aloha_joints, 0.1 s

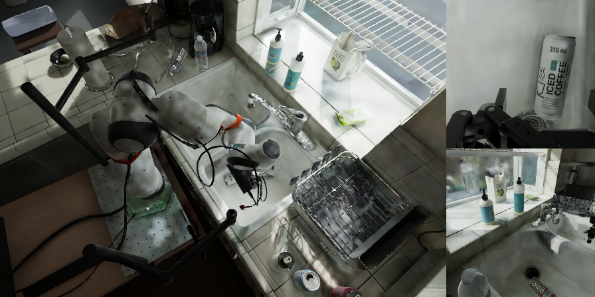R joints -9 -1 -18 -144 9 134 -34, 380 -171 -47, -10 16 -98, 2 99 16, 88. Camera 86 -480 1013, 23 41 -88, 87 -50 0
[-0.157, -0.022, -0.313, -2.512, 0.163, 2.341, -0.592, 1.00]

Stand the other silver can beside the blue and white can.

[-0.152, -0.017, -0.310, -2.563, 0.322, 2.407, -0.654, 1.00]
